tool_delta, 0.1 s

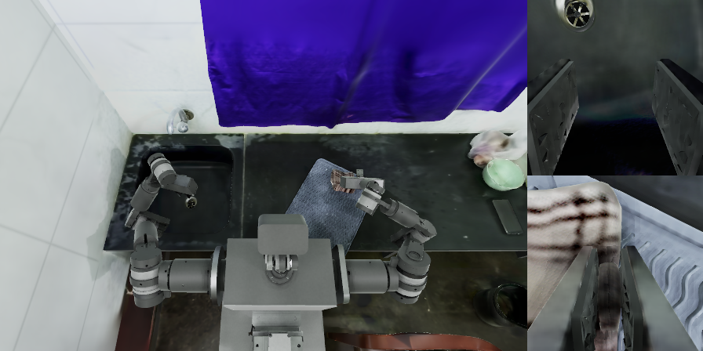R 402 1163 568, 6 86 51, 100 -2 -8, 8. L -350 1145 498, 6 100 2, 96 -6 -27, 35. Camera 1208, -1 89 46, 100 1 0

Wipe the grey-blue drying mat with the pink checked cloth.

R490497492500495499492 L503506491500501507494
